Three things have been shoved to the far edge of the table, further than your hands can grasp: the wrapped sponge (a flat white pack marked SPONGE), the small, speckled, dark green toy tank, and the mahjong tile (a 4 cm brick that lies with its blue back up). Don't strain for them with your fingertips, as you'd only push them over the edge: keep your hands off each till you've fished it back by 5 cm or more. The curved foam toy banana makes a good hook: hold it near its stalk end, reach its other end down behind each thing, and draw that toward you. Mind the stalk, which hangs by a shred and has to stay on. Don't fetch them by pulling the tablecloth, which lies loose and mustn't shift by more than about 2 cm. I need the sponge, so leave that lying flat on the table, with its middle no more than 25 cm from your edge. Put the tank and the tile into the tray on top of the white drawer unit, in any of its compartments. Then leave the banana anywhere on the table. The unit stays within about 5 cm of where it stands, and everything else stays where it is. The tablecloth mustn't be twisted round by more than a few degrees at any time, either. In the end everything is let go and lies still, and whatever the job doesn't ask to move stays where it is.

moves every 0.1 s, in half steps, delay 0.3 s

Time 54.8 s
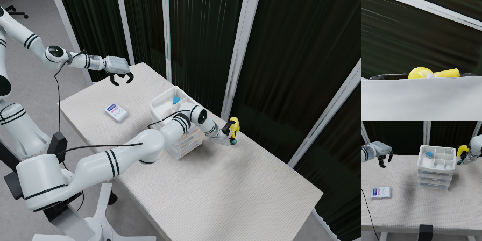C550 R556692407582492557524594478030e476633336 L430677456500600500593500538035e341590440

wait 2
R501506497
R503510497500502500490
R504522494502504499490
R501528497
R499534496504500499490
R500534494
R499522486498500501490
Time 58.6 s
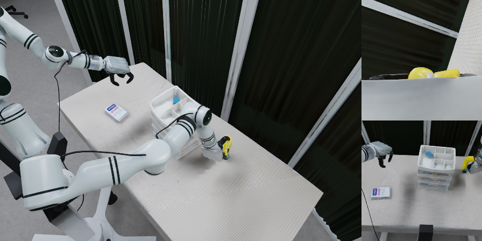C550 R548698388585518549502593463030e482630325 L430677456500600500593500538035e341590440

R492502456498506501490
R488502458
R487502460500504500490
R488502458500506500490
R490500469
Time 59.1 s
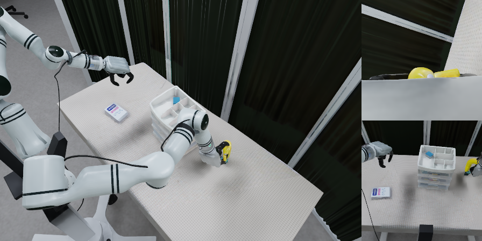C550 R546697380587518546501593463030e484631317 L430677456500600500593500538035e341590440

R494500479
R497500493
hold
hold
hold
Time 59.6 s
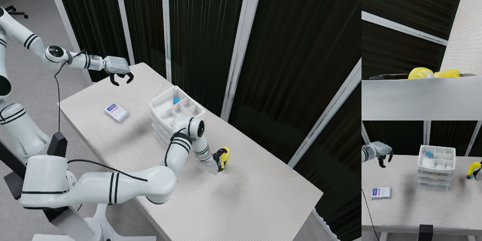C550 R543698373588518544500593463030e485632308 L430677456500600500593500538035e341590440

R501496504
R504494505
R508478510500502500490
R511462513
R506458510507504502490
R501466502514510503490
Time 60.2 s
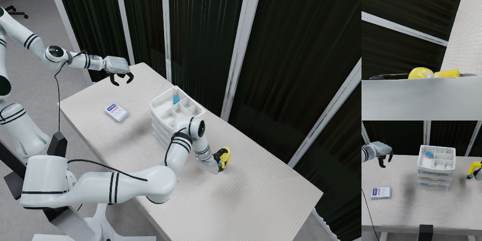C550 R544697373588518543500593463030e485632308 L430677456500600500593500538035e341590440

R496498491535526508490
R497524482554540513490
R495546472562546517490
R495548470567550517490
R493552466567550519490e451576412
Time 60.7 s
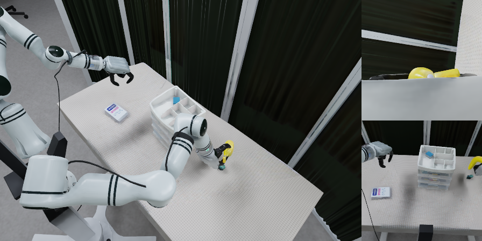C550 R545691373594514532492598482030e484632303 L430677456500600500593500538035e341590440

R493552464567548519490e438574423
R490554463566548521490
R491554461567548523490
R493552460569548523490
R492556456570550526490
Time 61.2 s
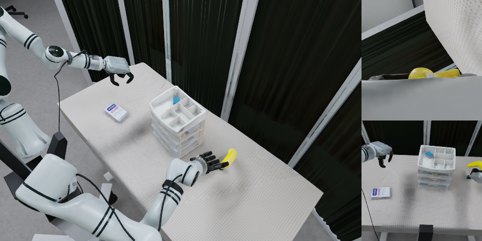C550 R543704365597522497482586547030e472652282 L430677456500600500593500538035e341590440

R489558455571550528490
R488560453572550530490e398568531
R487564456568546532490e406562556
R486560463563540529490
R489548483541524518490
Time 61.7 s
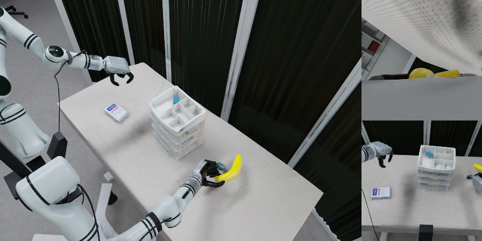C550 R541717355586548481498540592030e449672278 L430677456500600500593500538035e341590440

R494538496521512509490
R497528503510504505490
R496528506506500504490
R500516506
R500506506
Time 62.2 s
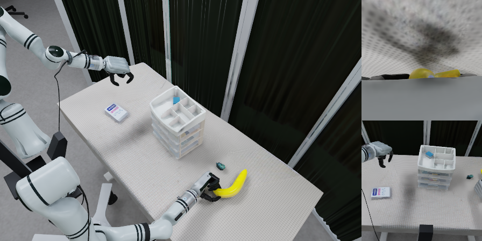C550 R540730347573566481518508598030e437681288 L430677456500600500593500538035e341590440

R500500504
hold
hold
hold
hold
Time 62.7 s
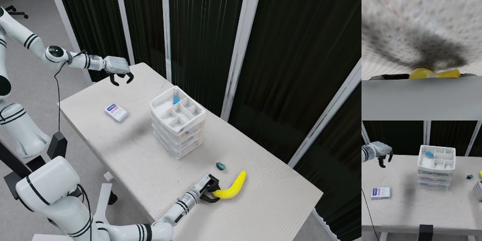C550 R540734347571568483518506598030e439681290 L430677456500600500593500538036e341590440

hold
R499500503500500500531
R499500503500500500531
R500500500500500500520
R500500500500500500505
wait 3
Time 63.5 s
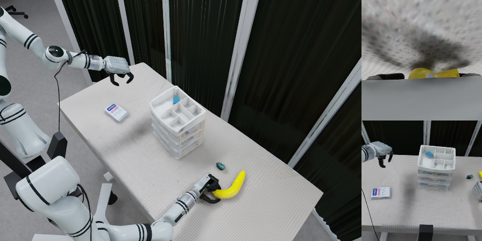C550 R539734348571568483517506598049e438681290 L430677456500600500593500538036e341590440

R500496500
R500492500
R501478497
R501466497
R502458512504510511506
R504460526509516524506e529478459
R509466552516524535509e567468474
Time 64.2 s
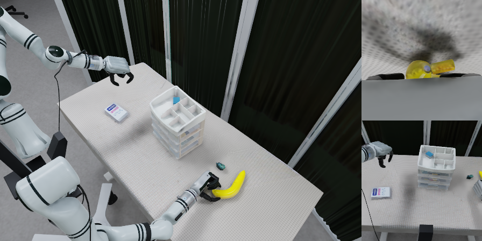C550 R539730349571569484517505598049e439680288 L430677456500600500593500538036e341590440

R515478565523532547508
R512488586529536553509
R517492588529538553508
R514502585527534552507
R514506574523532549505e575448582
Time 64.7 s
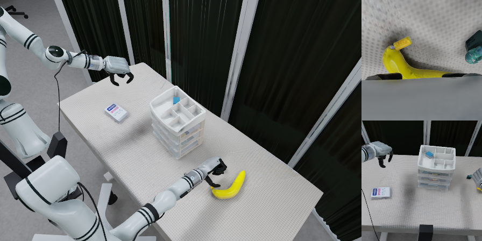C550 R541722361542590486538497593056e452673285 L430677456500600500593500538036e341590440

R506506549515522533500e548460557
R506500526505510513500
R501504508502504506500
hold
hold
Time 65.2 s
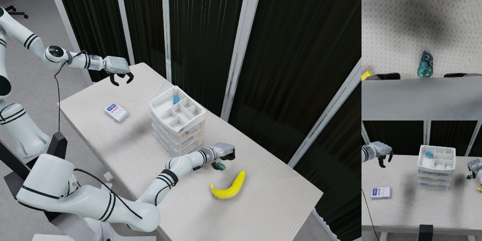C550 R544723379502600499561499579060e469664302 L430677456500600500593500538036e341590440

hold
R503508501
R505516502
R504528505
R505536507
R501538504
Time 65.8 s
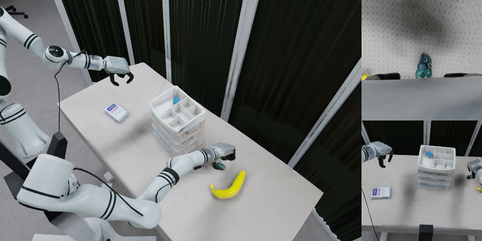C550 R544725379500600499563500578060e469664304 L430677456500600500593500538036e341590440

R500534504
R500524504
R499516503e501498508
R499506503500500500460e505494502
R504500499497498499460
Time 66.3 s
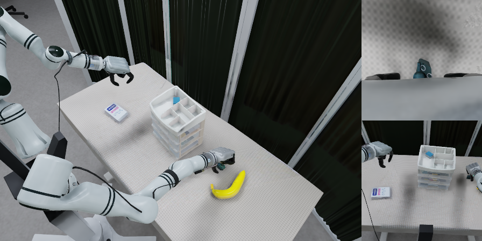C550 R545734380500600499563500578060e467666308 L430677456500600500593500538036e341590440

R502498499500500500461
R501500497500500500479
R500500500500500500484
R500500500500500500484
R500500500500500500484
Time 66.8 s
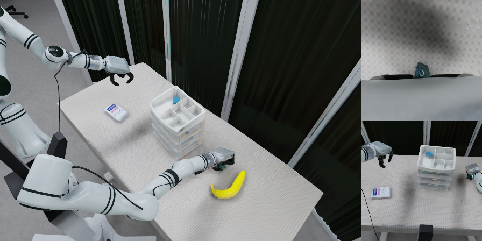C550 R545735380499600500563500578020e467666309 L430677456500600500593500538036e341590440

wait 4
R499494498
R499486498
R495460498
R489438498502498499490
R476414505504492500490
R465400509508490503490e540444444
R459390516510488503490e542434449
